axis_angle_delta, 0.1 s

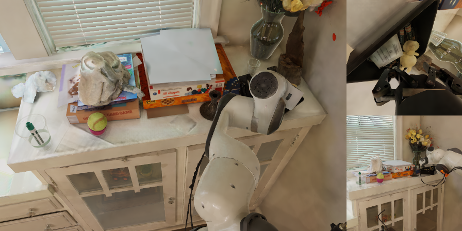R 696 -652 64, 35 -69 -63, 79 -14 59, 80. Camera 236 -7 757, 57 -26 -78, -42 -91 0

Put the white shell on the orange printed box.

position: 0.0 -0.2 -1.2; rotation: 0.65 0.53 -0.54 0.8; gripper: 4.0
